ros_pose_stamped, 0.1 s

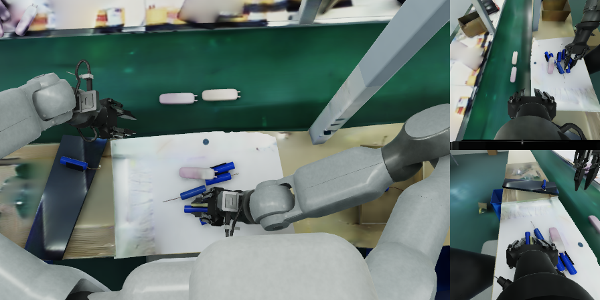R 201 81 13, 5 59 -81, 100 -8 0, 25. L 403 218 99, 3 -44 -90, -100 -6 0, 35. Camera 113 7 1321, 18 -1 -98, -4 -100 0
right_pose: {position: {x: 0.2015, y: 0.0812, z: 0.0129}, orientation: {x: -0.700, y: -0.644, z: -0.226, w: 0.210}}
right_gripper: {position: 0.0247}
left_pose: {position: {x: 0.4029, y: 0.2176, z: 0.0994}, orientation: {x: 0.707, y: -0.669, z: 0.167, w: 0.155}}
left_gripper: {position: 0.0347}

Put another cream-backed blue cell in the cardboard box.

right_pose: {position: {x: 0.2020, y: 0.0809, z: 0.0152}, orientation: {x: -0.701, y: -0.643, z: -0.226, w: 0.211}}
right_gripper: {position: 0.0000}
left_pose: {position: {x: 0.3597, y: 0.2547, z: 0.1015}, orientation: {x: 0.717, y: -0.660, z: 0.166, w: 0.152}}
left_gripper: {position: 0.0338}
